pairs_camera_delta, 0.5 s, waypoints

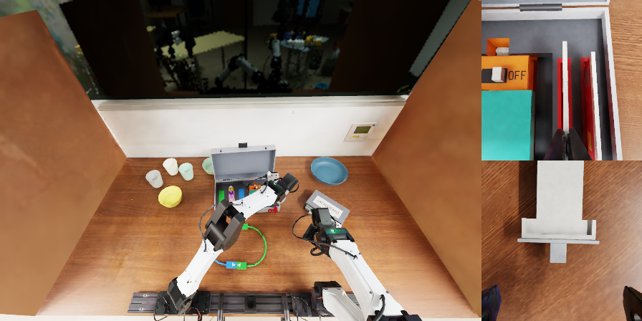R 327 333 764, 28 42 86, 74 47 -47, 77. L 149 158 936, -2 8 100, 100 -6 3, 3. Camera 878, -2 -68 -74

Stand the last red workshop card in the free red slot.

R: position x=+0 y=-1 z=+0 rotation rx=+0.1 ry=+0.5 rz=+0.5 grip=+1 | L: position x=-1 y=+2 z=+8 rotation rx=-0.7 ry=+0.3 rz=-0.5 grip=-3
